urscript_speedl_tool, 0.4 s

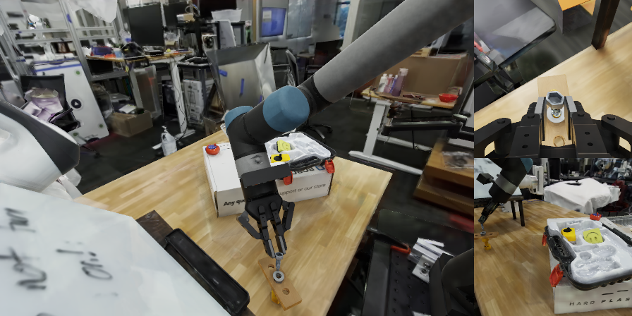R 65 401 319, 22 75 -62, -95 2 -31, 16. Camera 559, -2 50 86, 100 4 0

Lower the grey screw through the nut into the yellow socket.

speedl(in_tool([-0.009, 0.001, 0.017, 0.00, 0.00, 0.00]), a=5)
rq_move(255)
